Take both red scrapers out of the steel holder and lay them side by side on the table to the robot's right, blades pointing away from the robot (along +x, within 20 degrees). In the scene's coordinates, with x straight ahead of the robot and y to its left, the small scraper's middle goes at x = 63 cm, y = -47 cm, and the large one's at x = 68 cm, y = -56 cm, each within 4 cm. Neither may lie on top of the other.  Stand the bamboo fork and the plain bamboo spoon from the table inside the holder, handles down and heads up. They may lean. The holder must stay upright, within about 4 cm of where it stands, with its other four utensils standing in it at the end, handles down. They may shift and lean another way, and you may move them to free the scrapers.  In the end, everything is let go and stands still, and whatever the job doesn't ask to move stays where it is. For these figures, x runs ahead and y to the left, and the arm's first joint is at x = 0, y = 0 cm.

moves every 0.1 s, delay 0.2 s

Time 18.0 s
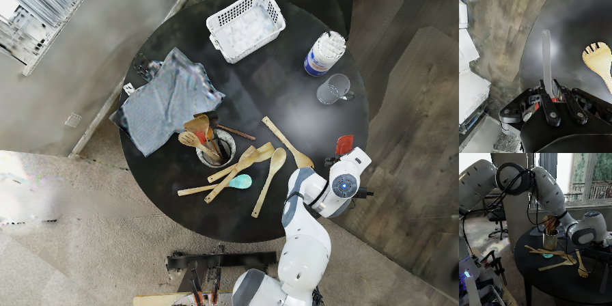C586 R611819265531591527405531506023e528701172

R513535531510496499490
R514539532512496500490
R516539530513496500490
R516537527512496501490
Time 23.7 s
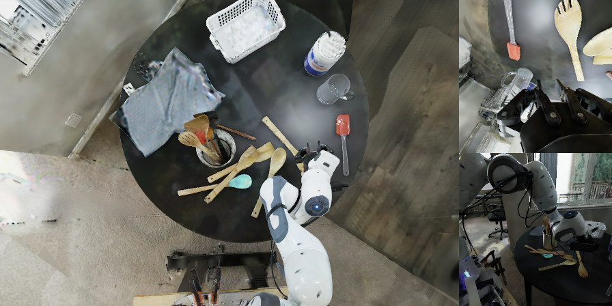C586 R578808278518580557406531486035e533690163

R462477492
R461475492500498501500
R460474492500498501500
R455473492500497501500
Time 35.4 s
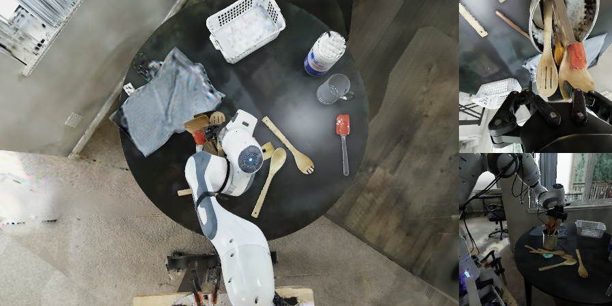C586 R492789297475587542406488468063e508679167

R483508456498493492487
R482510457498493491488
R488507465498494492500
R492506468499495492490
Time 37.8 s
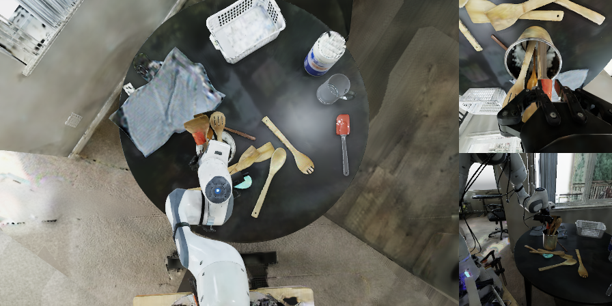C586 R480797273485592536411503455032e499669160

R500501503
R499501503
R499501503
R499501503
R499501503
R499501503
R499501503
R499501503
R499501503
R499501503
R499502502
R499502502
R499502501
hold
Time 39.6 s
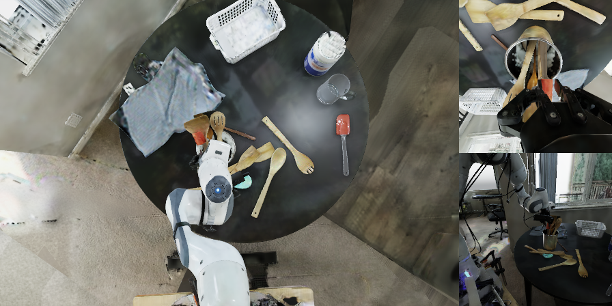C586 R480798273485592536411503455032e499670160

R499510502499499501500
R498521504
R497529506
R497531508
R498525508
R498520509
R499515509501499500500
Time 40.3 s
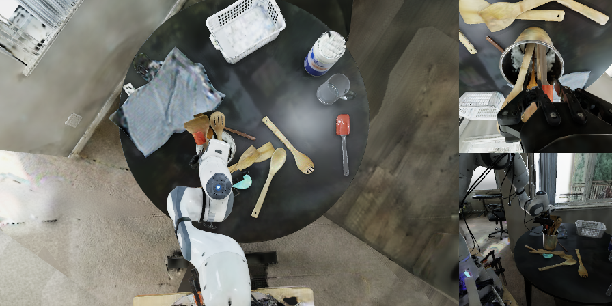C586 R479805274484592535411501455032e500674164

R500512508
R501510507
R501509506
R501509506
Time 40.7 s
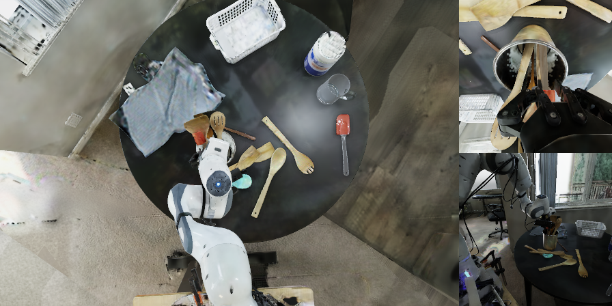C586 R478810276483592535411500455032e500678167

R501509506
R501510506
R501508504
R501506503
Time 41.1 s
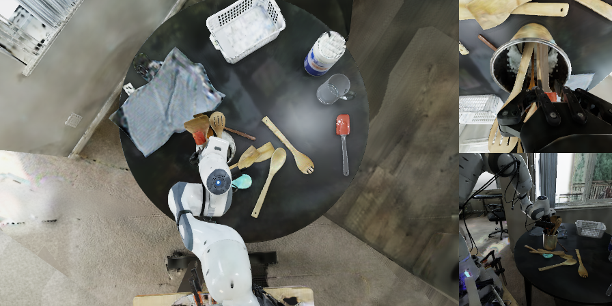C586 R478812277482592535411500455032e501680169

R500504502
R500502501
hold
hold
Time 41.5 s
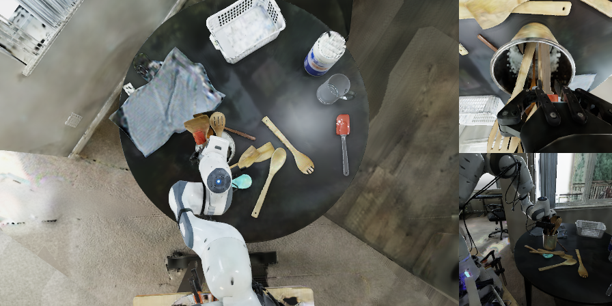C586 R478813278483592535411500455032e500681170

hold
hold
hold
hold
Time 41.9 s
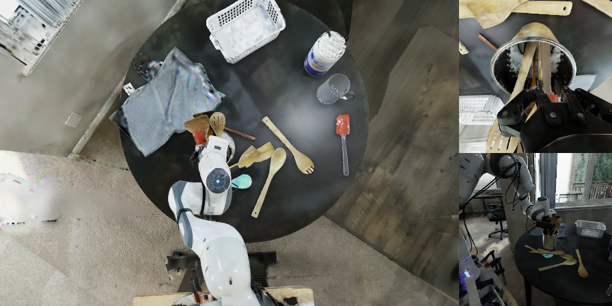C586 R478814278483592535411501454032e500681170

hold
R501500500500500500467
R501500500500500500467
R501500500500500500470
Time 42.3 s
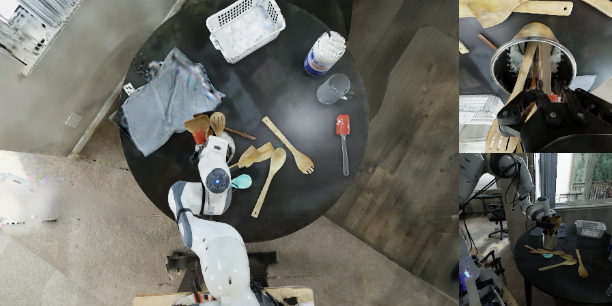C586 R478814278483592535411502454031e500681170

R501500500500500500474
R501500500500500500474
R501500500500500500474
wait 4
R499489503
R497477505
R495461508
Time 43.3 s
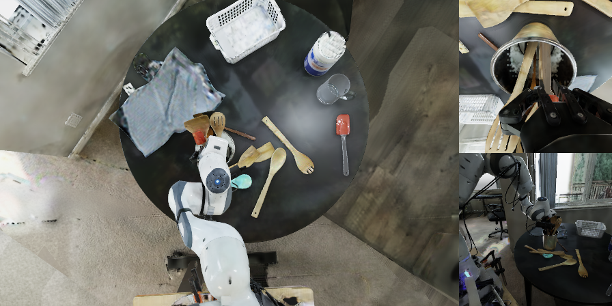C586 R478814278483592535412502453025e500681170

R493448508
R493439506
R493435502497501501490
R496431498497502501490
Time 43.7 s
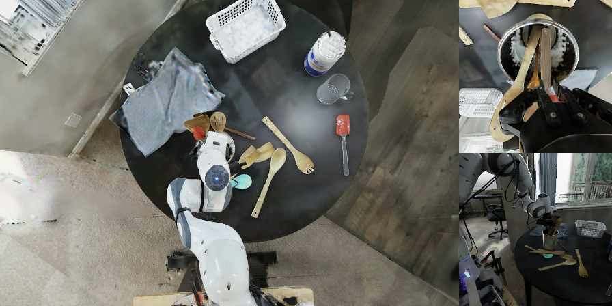C586 R477806282484591537412503453025e499678168

R498429494496502501490
R500432491496502502490
R502437489496502502490
R503449487497502502490
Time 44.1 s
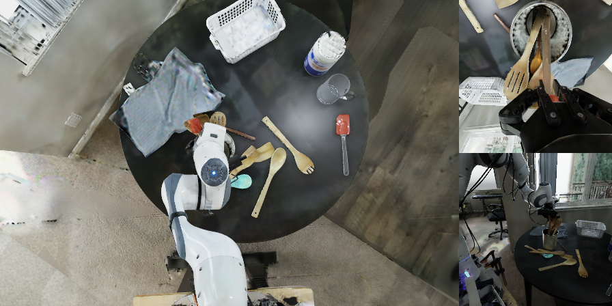C586 R477787286484591537412504452025e497671162

R503461487497502502490
R501476487497502502490
R499488487497501501490
R498494488496501501490
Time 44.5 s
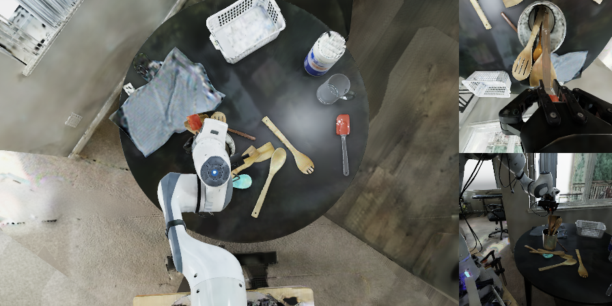C586 R478772286484591538412504453025e497665155

R498497488496501501490
R498496489497501501490
R498496490497501501490
R498495491498501501490
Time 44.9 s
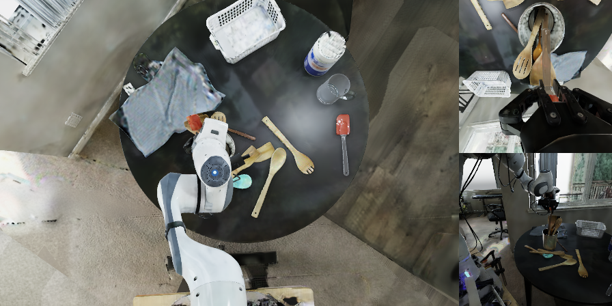C586 R478771285484592537412503453025e497664154

R500496492
R500497494
R501500495
R500501496
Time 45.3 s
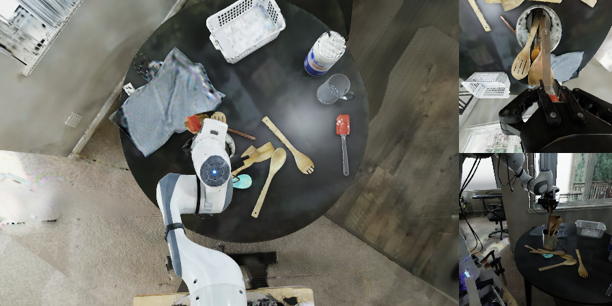C586 R478770284483592535412502453025e497664153

R500502498
hold
hold
hold
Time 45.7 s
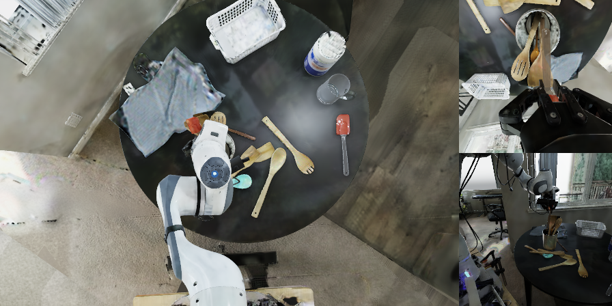C586 R478770283483592535412501453025e497663152

hold
hold
hold
hold
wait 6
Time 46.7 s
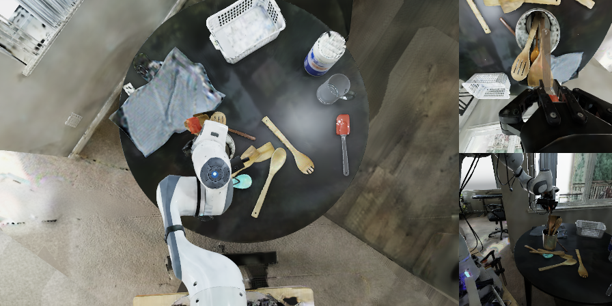C586 R478770283483592535411502453025e497663152

R512501499499501500490
R524501498
R537501497498503499490
R546501495498503498490
R545501493497502498490
R545502491496502498490
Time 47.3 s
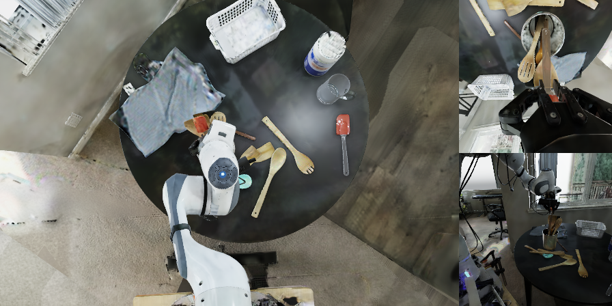C586 R485770283484592536410502456025e498663152

R545503490496502498490
R546504490496502498490
R535503491496501498490
R534505490496501498490
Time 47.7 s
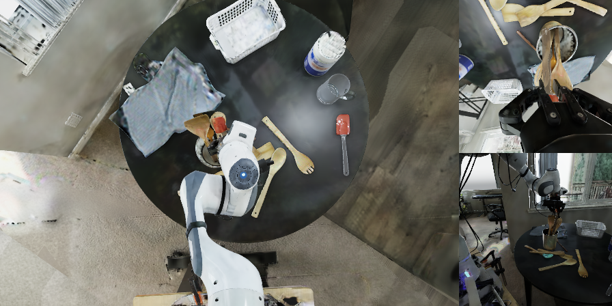C586 R499771282487593535408503461025e502663152

R536508491495501498490
R541510490495502498490
R534509492496501499490
R535513493496501499490
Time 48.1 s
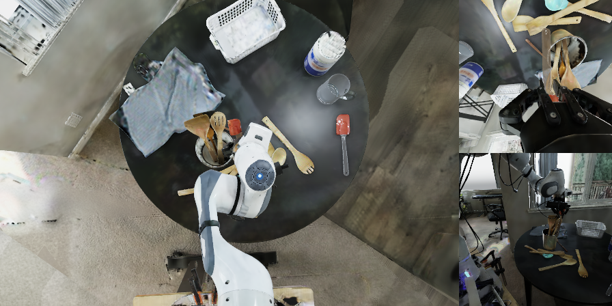C586 R511772280490594534407503464025e504663151

R536517493496502498490
R540522493495502498490
R533520495495501498490
R534522496495501498490
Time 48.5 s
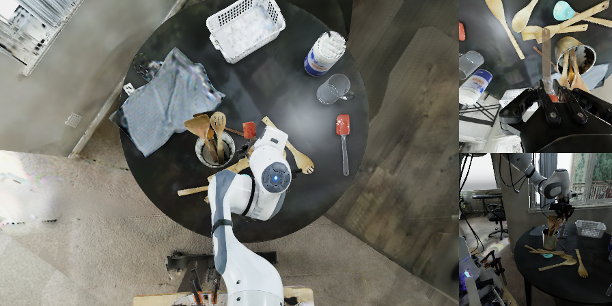C586 R522774277493594532405504468025e506663151

R536524497495502498490
R540526497495502497490
R534522500496501497490
R536524500496501497490
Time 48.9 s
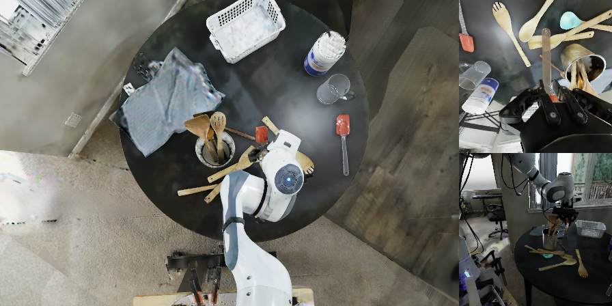C586 R532779274495595530404503472025e509665152

R538525501496502496490
R542528500496502496490
R536524502497501496490
R537526502497502496490
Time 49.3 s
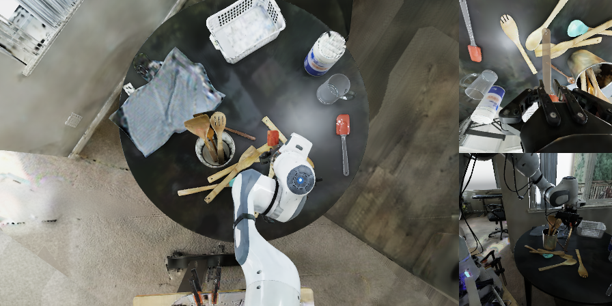C586 R542785271497596527403504476025e512667154

R539527502497502496490
R544529502496503495490
R537525503497502496490
R538526503497502496490
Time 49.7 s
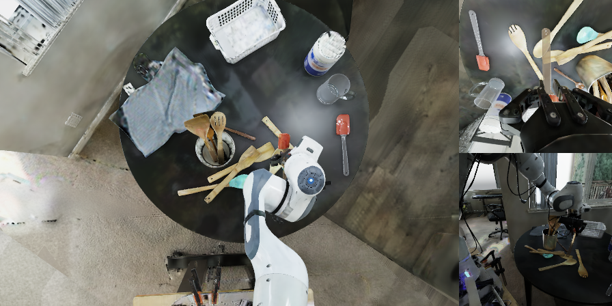C586 R551791268499597524402504480025e515670156

R540527503496503496490
R544529502496503495490
R537525503496502495490
R538527502496503496490
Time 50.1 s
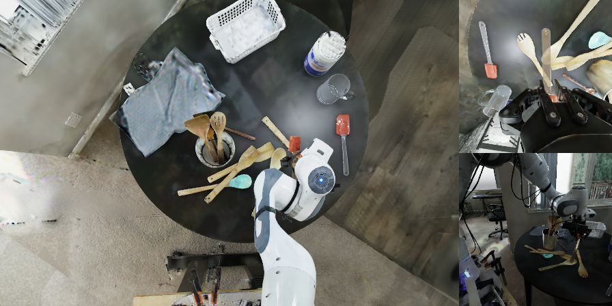C586 R561797266502598522401506484025e518674159

R539528502496504496490
R544530500496504496490
R538526501496503496490
R539528500496503496490
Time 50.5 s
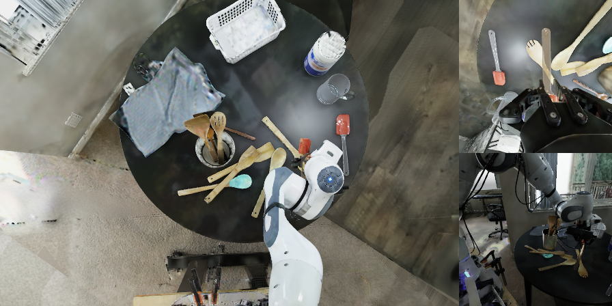C586 R571803265505598520401507488025e521679162

R540529500495504496490
R544531499495505495490
R537527500495504496490
R538529501495503496490
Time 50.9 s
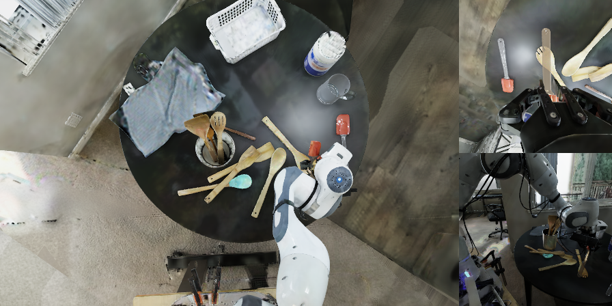C586 R582809262507598518401509492025e525684164

R539530501495503496490
R542533500495504496490
R536539508497503497490
R528545518499502497490
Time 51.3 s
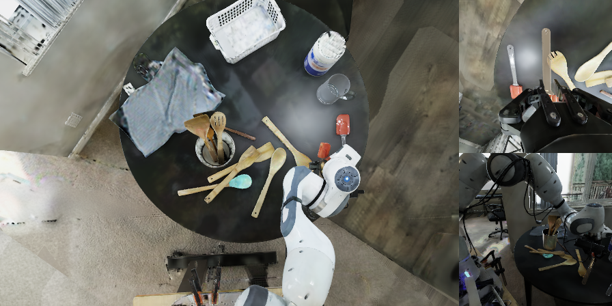C586 R592816261510598516401511496025e529691167

R518540521
R512542527503500498490
R509544530505499498490
R507541529506499498490
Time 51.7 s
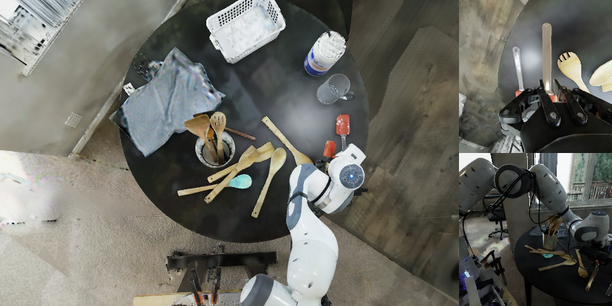C586 R598825263512598516401512499025e532700170

R508540526506499499490
R509537523506499499490
R509533520506498499490
R508529518506498499490
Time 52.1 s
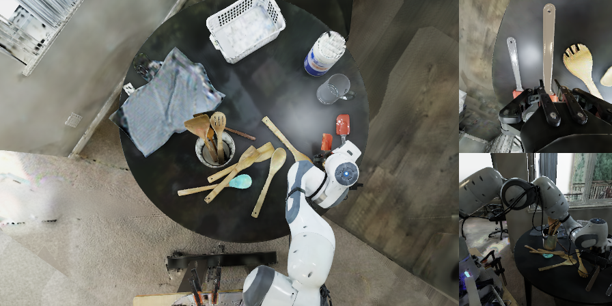C586 R599834269513597521401513500025e534710172

R507526516505498499490
R505520512503498499490
R504518511503497499490
R503517511503497500490
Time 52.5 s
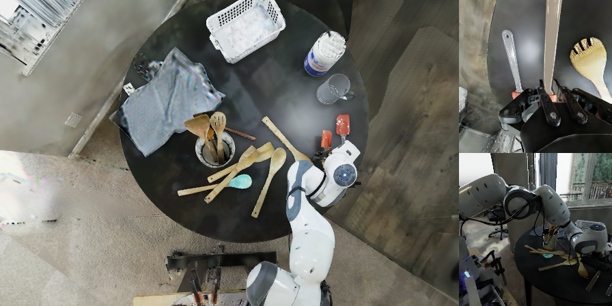C586 R601840272513596526401513501025e537717172

R503518510503497500490
R503519509503497500490
R503520509503498499490
R502518508502498499490
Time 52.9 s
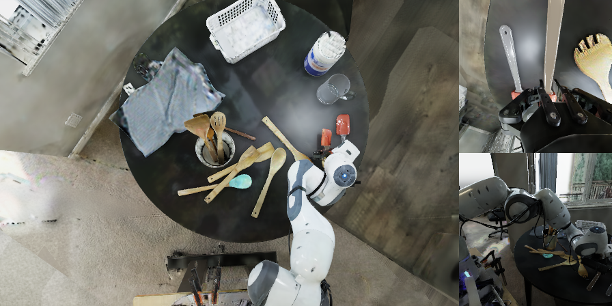C586 R601842274513595528401513500025e538720172

R501515507
R501513506
R501511506501498499514
R500510505501498499510
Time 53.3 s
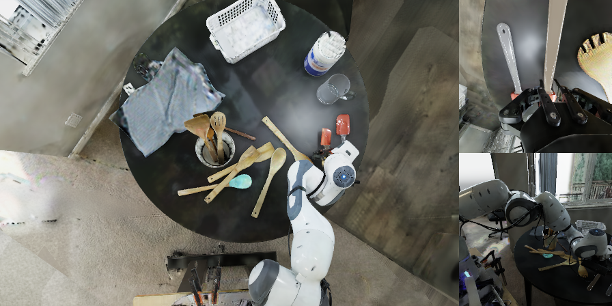C586 R602844275513595530401513501025e538723172

R500510505501498500510
R500509504
R501507502
R501504501
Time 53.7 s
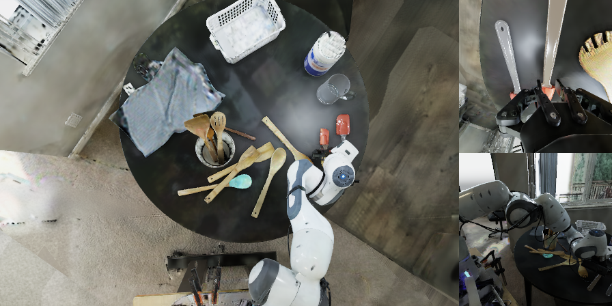C586 R602845276513594531401514500035e538725172

hold
hold
R500498500
R499498499
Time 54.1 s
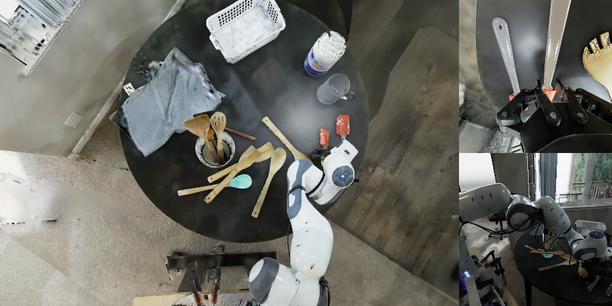C586 R602847276513594531401514499035e538727172

R499499498
R499500498
R499500498
R498500498
R498500498
R498500498
R499500498
R499500498
R499500498
R499499498
R499499498
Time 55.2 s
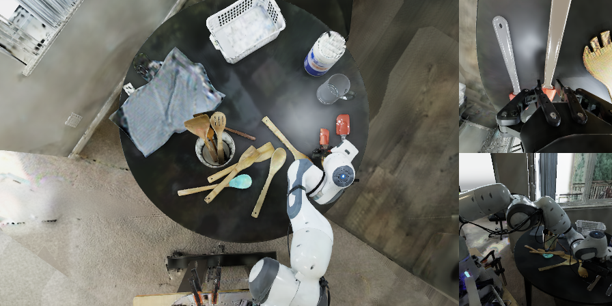C586 R602847277513594531401514499035e538727172

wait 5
R500498499
R500498499
hold
hold
hold
hold
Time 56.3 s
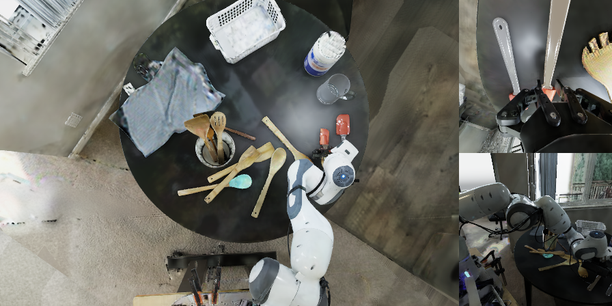C586 R602847276512594531401513499035e538727172

hold
hold
R498489497
R495478493
R486467491501495501500
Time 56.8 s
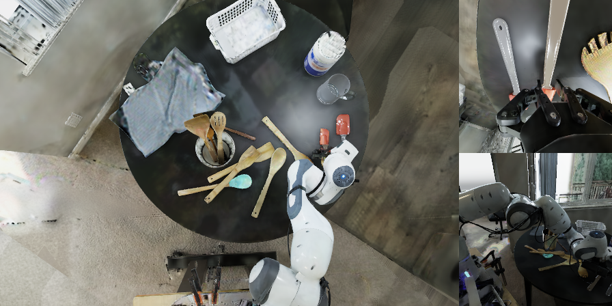C586 R602846276512594531401513499035e539726172

R477460490503490503500
R468469494506484505500
R463481496508479506500
R462492499509477507500
